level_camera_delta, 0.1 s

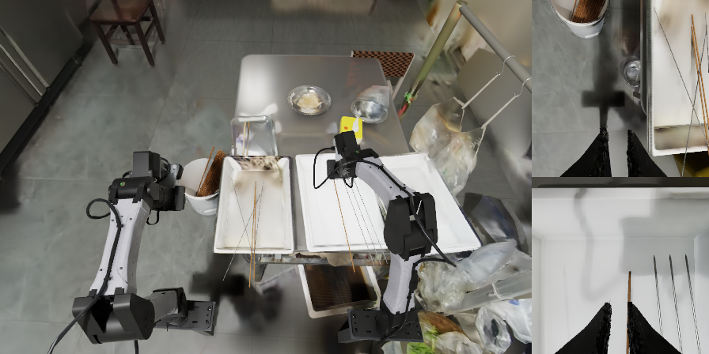R 260 858 585, -1 90 45, 100 0 2, 16. L -255 736 399, 16 90 40, 99 -15 -7, 18. Camera 951, 0 84 55, 100 0 0

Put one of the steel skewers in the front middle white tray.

R497500521504497503501 L500500500500500500499
